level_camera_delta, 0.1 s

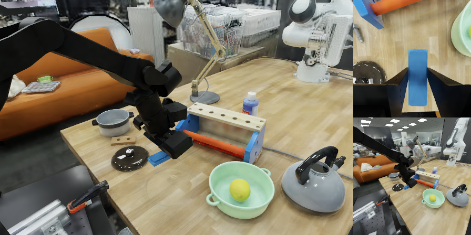R -40 371 478, 21 96 17, 61 1 -80, 28. Camera 471, -2 49 87, 100 5 0

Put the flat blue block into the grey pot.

R498485499500500500494
